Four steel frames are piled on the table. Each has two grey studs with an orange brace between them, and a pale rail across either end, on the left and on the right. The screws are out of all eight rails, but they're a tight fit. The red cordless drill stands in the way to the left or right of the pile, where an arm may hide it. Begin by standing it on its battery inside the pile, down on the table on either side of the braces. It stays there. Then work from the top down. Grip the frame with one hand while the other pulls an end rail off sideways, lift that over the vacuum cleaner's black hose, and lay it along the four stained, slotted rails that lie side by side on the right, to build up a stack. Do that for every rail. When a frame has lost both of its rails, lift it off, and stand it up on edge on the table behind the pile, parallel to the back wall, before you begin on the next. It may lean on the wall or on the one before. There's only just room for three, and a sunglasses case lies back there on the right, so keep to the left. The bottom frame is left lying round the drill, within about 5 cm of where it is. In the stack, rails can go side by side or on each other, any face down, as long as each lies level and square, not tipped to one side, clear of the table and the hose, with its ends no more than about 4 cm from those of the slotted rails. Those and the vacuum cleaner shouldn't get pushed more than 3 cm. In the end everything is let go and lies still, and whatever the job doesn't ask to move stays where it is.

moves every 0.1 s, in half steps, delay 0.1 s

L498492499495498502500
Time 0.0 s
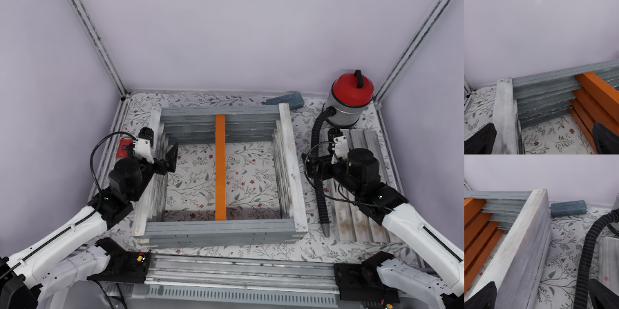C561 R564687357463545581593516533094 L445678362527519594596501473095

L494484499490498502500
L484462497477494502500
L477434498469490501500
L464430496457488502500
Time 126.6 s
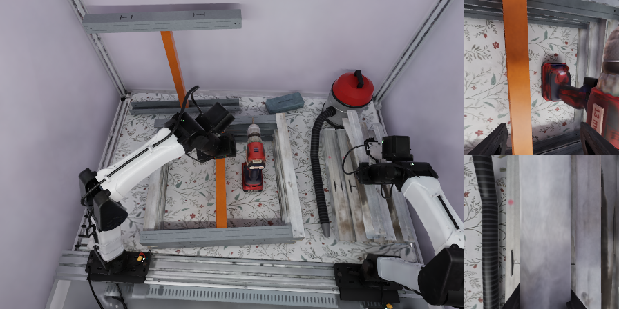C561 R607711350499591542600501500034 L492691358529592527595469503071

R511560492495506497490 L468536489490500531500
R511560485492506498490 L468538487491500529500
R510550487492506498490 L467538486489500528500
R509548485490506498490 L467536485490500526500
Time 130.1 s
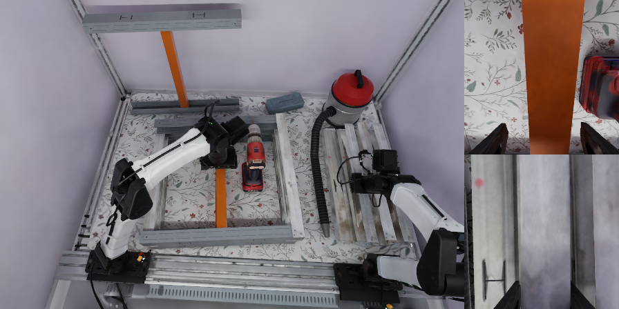C561 R610728349503591541600498497045 L488711357499599514600500504071

R496494500 L507502503
R496478494 L507498503
R497446492497498501512 L507500503
R496416494497498501512 L507500503
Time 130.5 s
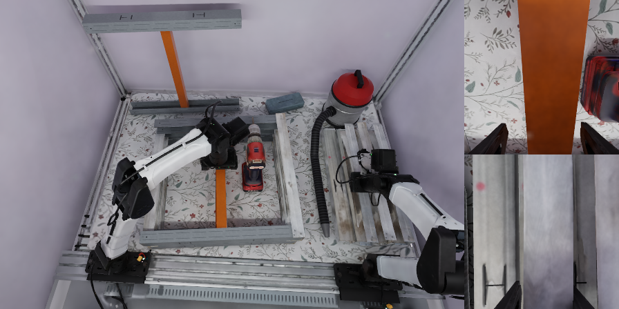C561 R609728349504591541600497498046 L488712357498599513600501504071

R496400498502498501508 L507498503
R492392494502498501508 L505500503
R484402482497498501508 L505500503
R481412475493498501505 L504500502
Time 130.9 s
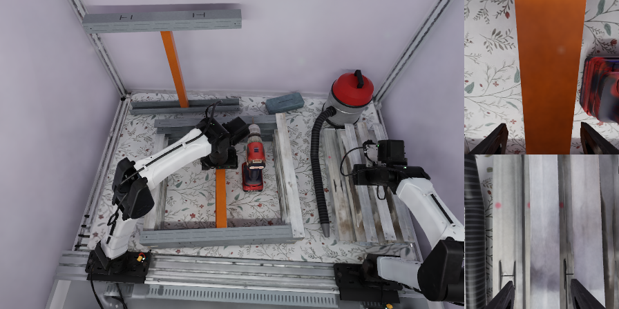C561 R609715351504590544600496498060 L488712357499599514600500504071

R464416474496498505500
R449422472496500505500 L502496501
R442430473497500507500 L502496501
R432436475499502506500 L502496501
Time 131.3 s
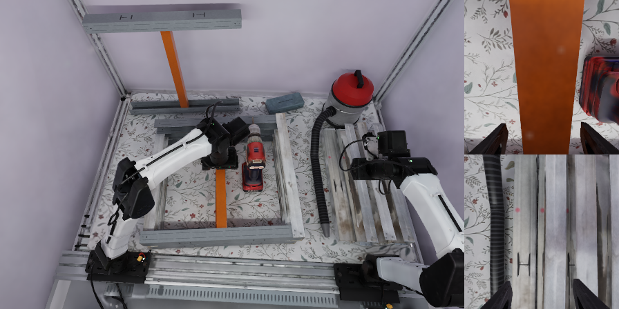C561 R603703351502590544600497501063 L488713357499599513600500504071

R432440475501504507500 L502496501
R432446475501504507500 L502496501
R429452478503504508500 L502496501
R427456481505506509500
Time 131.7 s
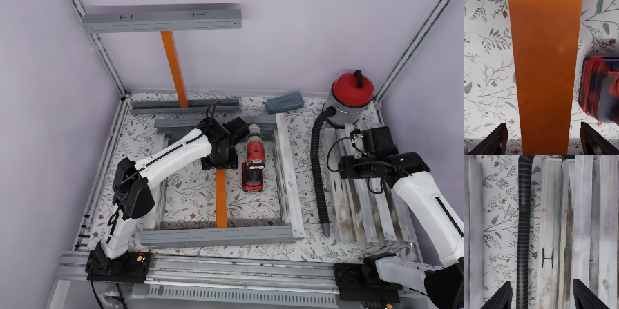C561 R590697349498589545600500504063 L489712357500599514600500504071

R428464484506506507505
R427474486506506507506
R427482490506508507505
R430488494506508507500
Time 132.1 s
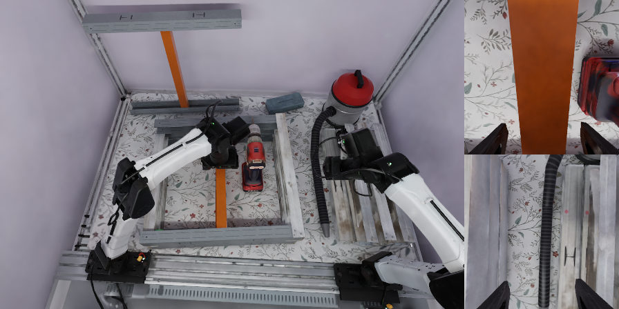C561 R577693347494588548600504506068 L489712357500599514600499504071

R425492500507506508500
R420492505511506510500
R421492507511506510500
R427492510511506510500
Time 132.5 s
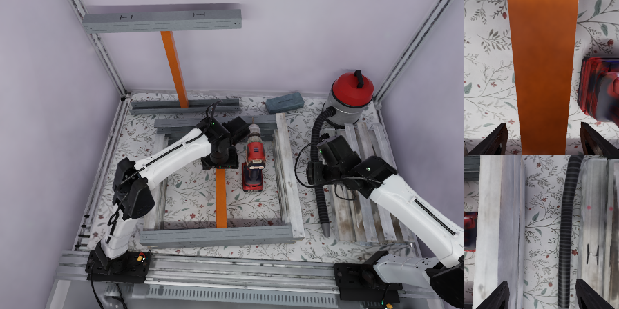C561 R564696344491587548600506508069 L489712357500599514600499504071

R439490511511508510500
R449486514512508508500
R456484513512506508500
R464484512510506507500
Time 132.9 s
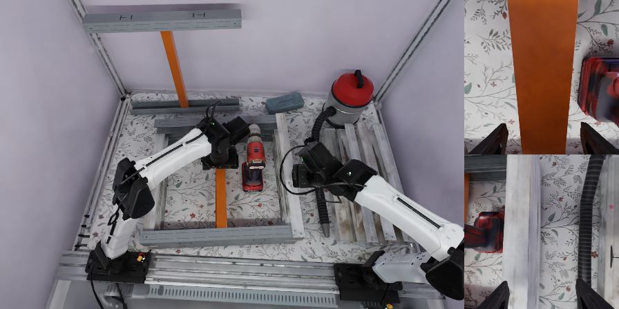C561 R554698344489586550599508508069 L489712357500599514600499504071

R473482511508506506500
R477482511507504503500
R480482510507504503500
R480482510507502503500
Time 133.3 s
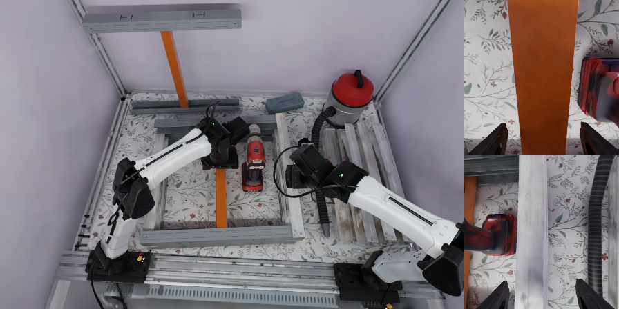C561 R550699344488585551599510507069 L489712357500599514600499504071

R479484508507502503500
R481484509507502503500
R485484508505502503500
R491482509505502503500
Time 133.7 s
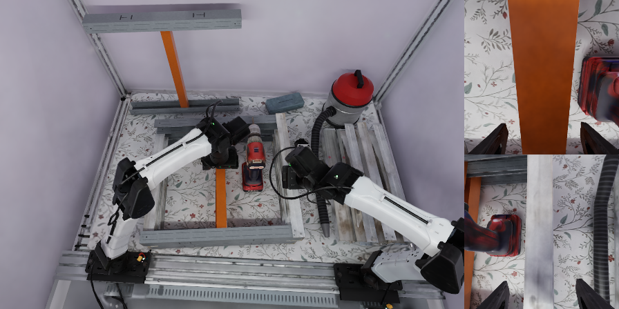C561 R547700344487584552599510507069 L489712357500599514600500504071

R496480509505502503500
R497480507
R497480507
R499480506
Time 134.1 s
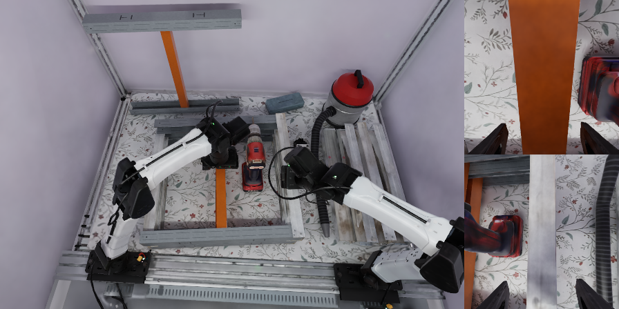C561 R546700345487584553599511507069 L489712357500599514600500504071

R497482505
R498486504
R502494501
R504500497
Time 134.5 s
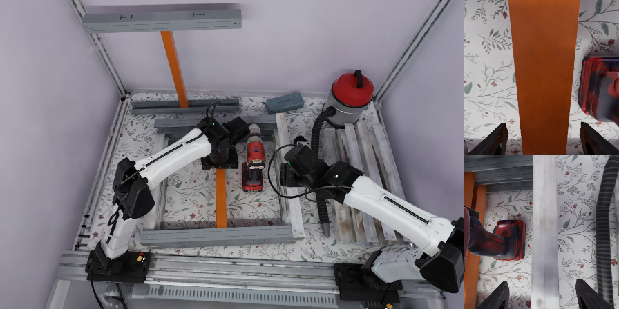C561 R545697346486582555599512507069 L489712357500599514600500504071

R504504495
R504504495
R504504497
R504502497
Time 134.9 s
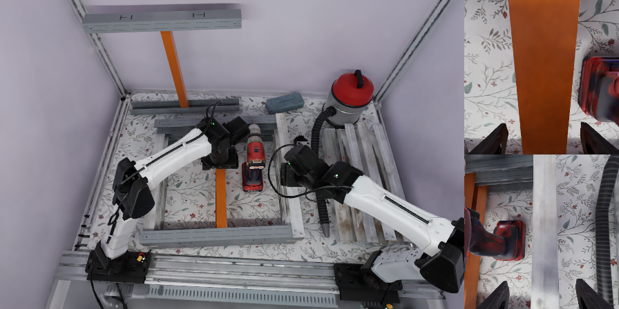C561 R546697346486582555599512507069 L489712357500599514600500504071

hold
hold
hold
hold
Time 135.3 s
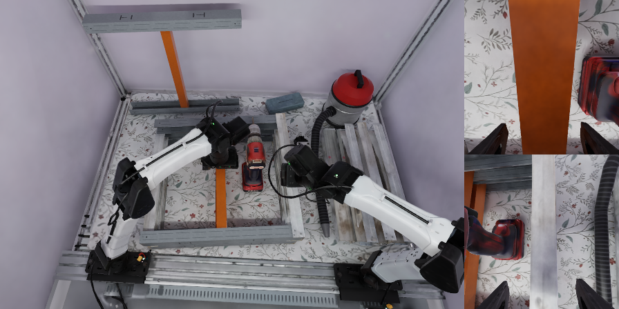C561 R546697346487583555599511507069 L489712357500599514600500504071

R500512500497500496500
R499522502495500496500
R497542501490500489500
R496562503485502484500
R496576505484502482500
R496574505483502483500
R496558503486500487500
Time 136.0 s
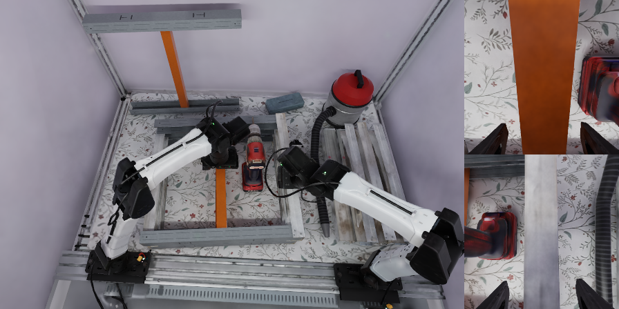C561 R546706346494587549600504506069 L489712357500599514600500504071

R498546504490500489500
R496526503494500493460 L499500502500500500460
R496512503497500496460 L500500500500500500460
R496504503500500500460 L500500500500500500460
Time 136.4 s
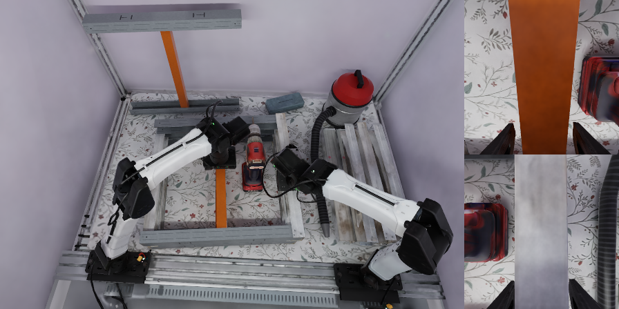C561 R545713346498590544600499505044 L489712357500599514600500504045

R499502502500500500476 L500500500500500500477
R499502502500500500477 L497500501502500501481
R499502502500500500477 L497500501500500500481
L497500501500500500481
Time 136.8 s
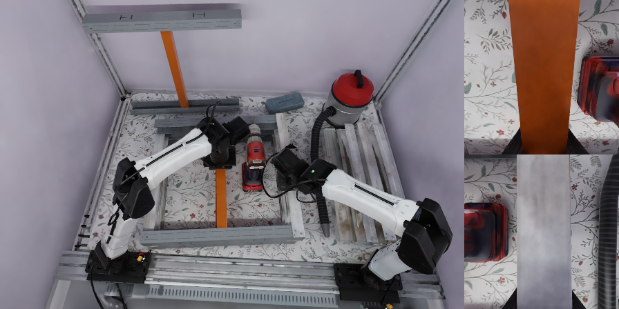C561 R545713346498590544600499505034 L489712357500599514600499504030

R522502499499504497490
R546502497499508497490
R569502495497510496490
R589504489498512495490
R587504490498512477490
R579502493501512456490
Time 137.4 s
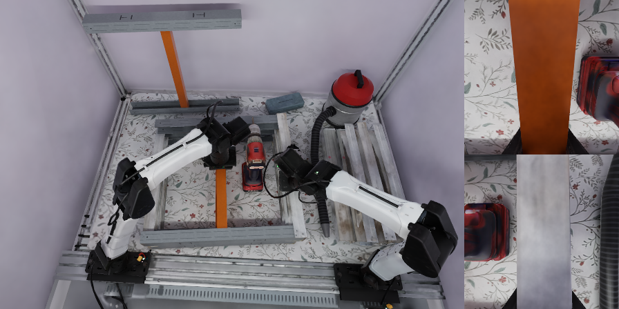C561 R547713346495589544600503506034 L489712357500599514600499504030

R571502496500514438490 L492502503
R570502497502514426490 L492500503
R572502498502514454490 L492500503
R572502498502512486490 L492502503
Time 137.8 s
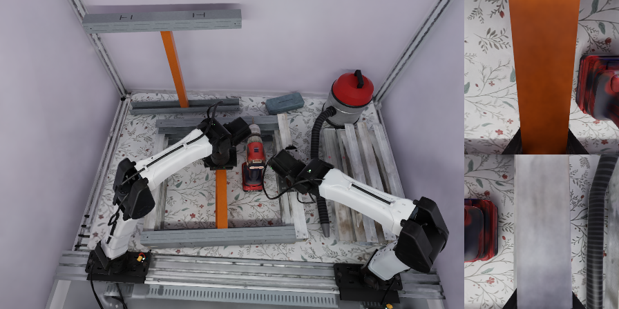C561 R548713345508590544599489505033 L490712357500599514600499503030

R576504498501510507490 L494502504
R577504496499510522490 L495502502
R575502496497510496490 L494500504
R566502496498512471490 L492500503
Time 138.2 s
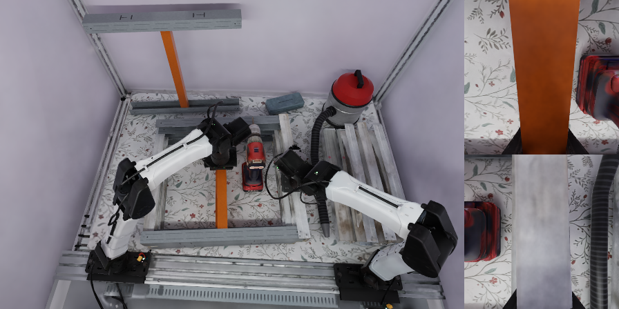C561 R549713345500589545600498506033 L490712357501599514600499503030

R556500498501514450490 L491500505
R555500500502516435490 L491502505
R558500499504514460490 L492500503
R563502498502514490490 L492502503
